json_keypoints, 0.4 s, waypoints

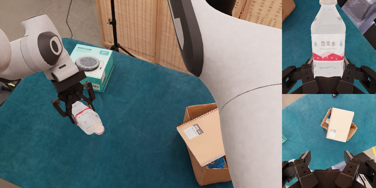R 526 -42 523, 0 1 -100, -43 -90 0, 70. L 399 273 189, -24 -47 -85, -89 47 -1, 53. Camera -1 -119 1001, 55 25 -80, 42 -91 0
{"right": {"points": [525.9, -43.2, 642.7, 545.0, -1.8, 522.9, 506.2, -83.1, 522.5]}, "left": {"points": [427.8, 329.4, 290.9, 366.7, 289.7, 188.7, 431.5, 255.7, 189.4]}}

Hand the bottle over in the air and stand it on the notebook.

{"right": {"points": [525.9, -43.2, 642.7, 545.0, -1.8, 522.9, 506.2, -83.2, 522.5]}, "left": {"points": [509.8, 222.0, 320.9, 444.1, 139.4, 261.5, 473.4, 123.1, 261.1]}}
